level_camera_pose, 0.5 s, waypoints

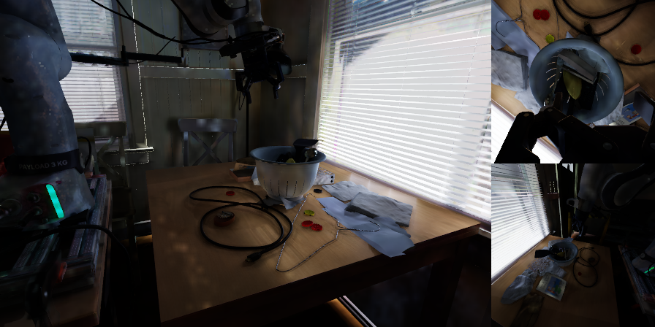R 55 33 827, 21 98 0, -88 19 43, 88. Camera 373, 0 28 96, 100 -1 0
R514508457521598500412519543088

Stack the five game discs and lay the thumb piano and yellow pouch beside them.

R538552470517596523403520487088
